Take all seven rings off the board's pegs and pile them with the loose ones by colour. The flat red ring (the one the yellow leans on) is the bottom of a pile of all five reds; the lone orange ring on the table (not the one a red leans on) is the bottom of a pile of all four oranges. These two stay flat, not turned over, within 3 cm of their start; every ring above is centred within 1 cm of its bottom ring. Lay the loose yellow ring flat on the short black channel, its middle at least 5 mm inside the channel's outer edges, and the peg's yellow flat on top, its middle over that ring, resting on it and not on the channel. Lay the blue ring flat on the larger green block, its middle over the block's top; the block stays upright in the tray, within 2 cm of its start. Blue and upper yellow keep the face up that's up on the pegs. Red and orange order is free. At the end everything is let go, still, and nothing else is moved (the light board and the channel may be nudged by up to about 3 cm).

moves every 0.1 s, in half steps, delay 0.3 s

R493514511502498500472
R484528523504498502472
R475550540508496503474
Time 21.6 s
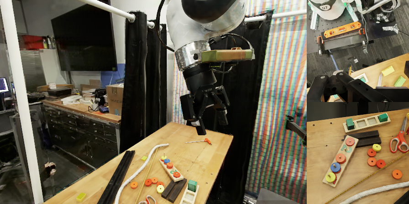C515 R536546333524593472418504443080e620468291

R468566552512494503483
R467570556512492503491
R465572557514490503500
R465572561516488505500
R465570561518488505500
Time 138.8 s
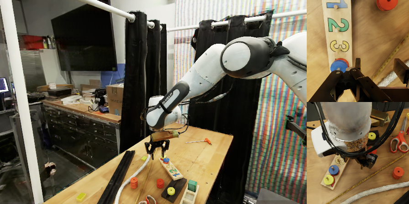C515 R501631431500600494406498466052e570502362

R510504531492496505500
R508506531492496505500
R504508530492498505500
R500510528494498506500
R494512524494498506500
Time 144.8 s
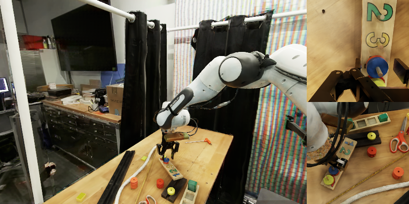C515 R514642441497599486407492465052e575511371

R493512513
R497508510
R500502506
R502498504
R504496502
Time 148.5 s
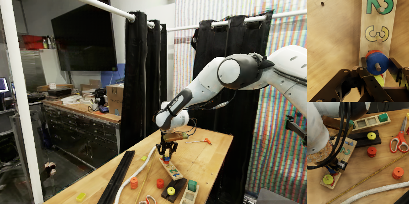C515 R513642443497599489407493464035e574511371

R500476498
R500476498
R500472498
R502468500
R500476500
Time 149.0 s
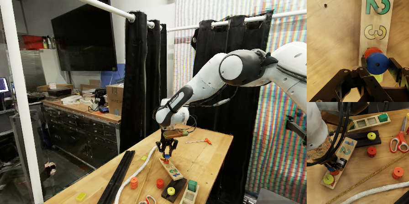C515 R513638443498599489407494464035e574508370

R500484498
R500494498
hold
hold
hold
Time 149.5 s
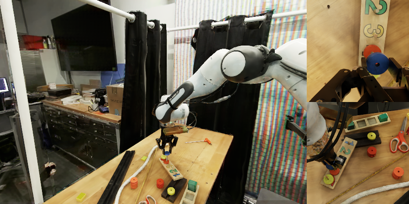C515 R513633444498599489407494463035e575506369

hold
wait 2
R496500500
R496500500
R496500500
hold
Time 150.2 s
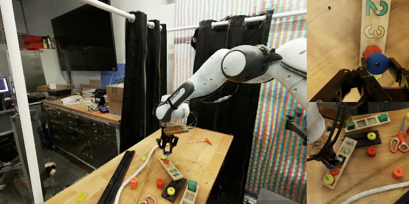C515 R514633444498599489407494464035e575506369

hold
hold
hold
hold
R509492489
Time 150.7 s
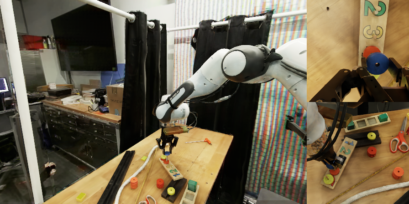C515 R513633443497599488407493465035e576505368

R516482473
R532480448504500498490
R544478427
R551478416508498499490
R557482408508500499490
R560484404510500499490
R562486403510500499490
R562486403512500499490
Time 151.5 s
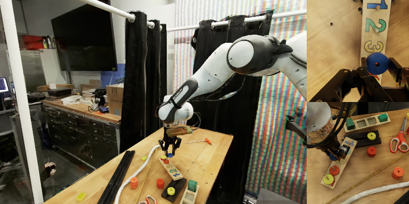C515 R519631433498599489407494463035e578498363

R560486402512502499490
R558486404512502497490
R558486406514500497490
R555484408514500497490
R553484420514498497490
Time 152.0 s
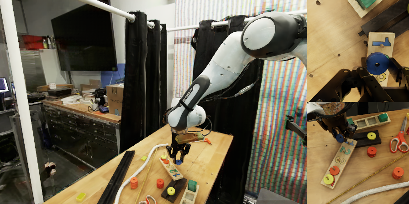C515 R528631418499600491407496463035e582488355

R552488426512498497490
R549492436512498499490
R542494447512500499490
R531506466512500499490
R520514481510498499490
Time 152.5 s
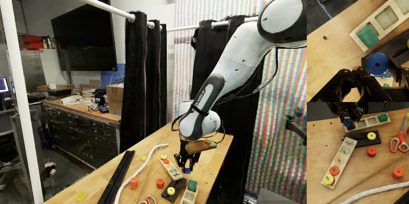C515 R536632402500600494407498463035e585481347

R509520493510498499490
R504520498508498501490
R500522504508498501490
R498524506506498500490
R497524508506500500490
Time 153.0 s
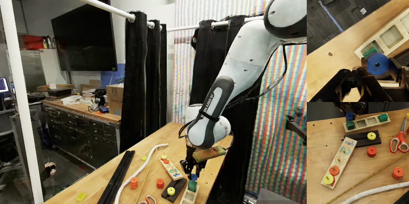C515 R541634395501600497407500463035e585479344

R495522510506500500490
R495522512506498500490
R493520511506498500490
R493516511506498500490
R493510513506498500490
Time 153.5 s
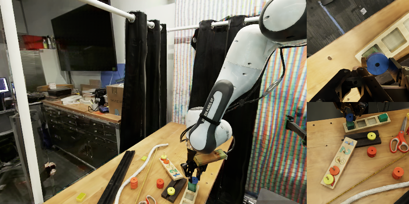C515 R542638394501600497407499464035e584480346

R493508513506498500490
R491504515506498500490
R491504515506498500490
R493504511
R495504508
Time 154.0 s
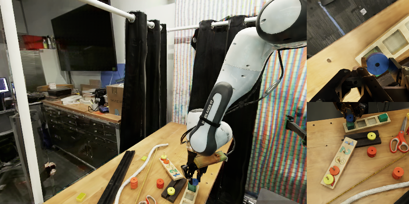C515 R542639394500600497407499463035e584481347

R498504506
hold
hold
hold
hold
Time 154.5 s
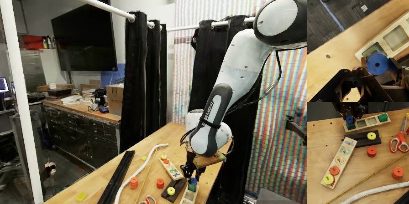C515 R541640396500600499407500463035e583482347

hold
R500498498500500500517
R500498498500500500517
R500498498500500500517
R500498498500500500512
hold
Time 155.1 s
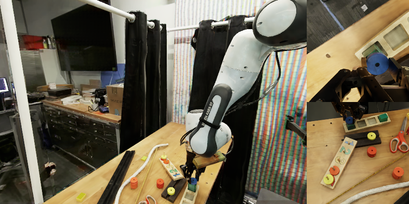C515 R541640396500600499407500463038e583482348

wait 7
R500476498
R500454498
R488444521
R477438540
R470446550494500500500
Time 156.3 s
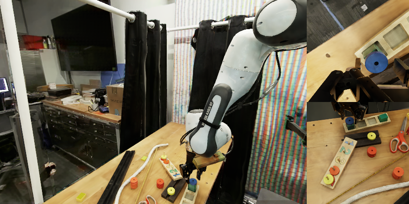C515 R541639396500600500407500463052e583482347

R463464563492502501500
R456484573490502501500
R451500580488500503500
R459514561488498503500
R455522565488498503500
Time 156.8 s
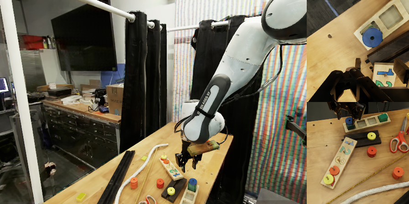C515 R536629406501600501407501464052e584480345

R450524568486498503500
R444522578486500505500
R451520562486500505500
R451520566485498507500
R448520568485498507500
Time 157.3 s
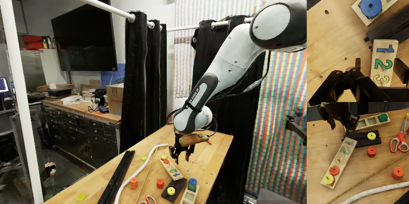C515 R529628419501600498407500464052e582485352

R444518576485498507500
R451518562487498507500
R451520558487498507500
R456520549487498507500
R458518545487498507500
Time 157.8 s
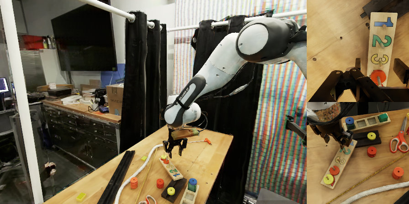C515 R523629430501600495406499465052e579492358

R461518539489498507500
R465516533489498507500
R472516524490498505500
R474516518490498505500
R477514516490498505500
